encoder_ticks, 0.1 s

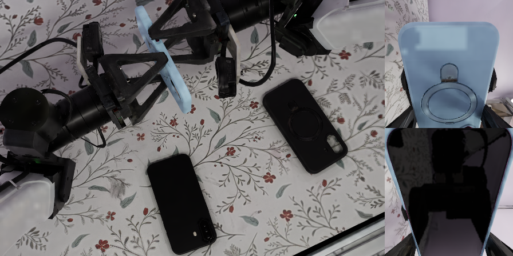R joints 30 135 78 58 -61 -89, 400 2 136, -1 100 0, 0 0 100, 75. L joints -31 128 62 67 54 -91, 362 18 136, 8 -100 1, 0 1 100, 75. Camera 126 83 746, 23 -11 -97, -42 -91 1
2389,3586,2937,2704,1356,1033,75,1696,3500,2748,2807,2660,1013,75

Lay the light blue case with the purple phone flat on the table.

2388,3589,2941,2709,1349,1031,34,1696,3500,2748,2809,2660,1013,95
